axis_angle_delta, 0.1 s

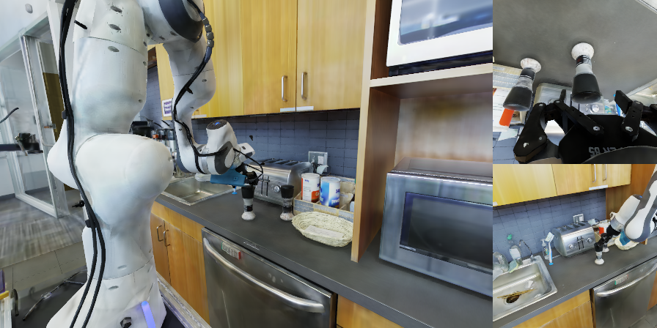R 536 164 149, 57 19 -80, -30 95 1, 87. Camera -118 -436 421, 73 66 -18, 66 -75 -3

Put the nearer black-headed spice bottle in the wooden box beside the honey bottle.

position: 1.6 0.3 -0.9; rotation: -0.57 -0.81 -0.13 0.4
